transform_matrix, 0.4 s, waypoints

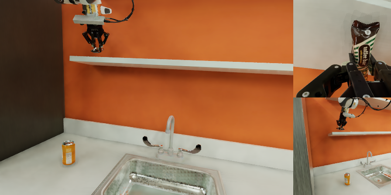R 731 139 557, 43 10 -90, -23 97 0, 25. Camera -87 -352 453, 96 25 -16, 26 -97 5
matrix: -0.873 -0.233 0.429 0.731 -0.211 0.973 0.099 0.139 -0.440 -0.004 -0.898 0.557; gripper: 0.025

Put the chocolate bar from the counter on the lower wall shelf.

matrix: -0.871 -0.238 0.429 0.731 -0.215 0.971 0.102 0.140 -0.441 -0.003 -0.897 0.556; gripper: 0.000
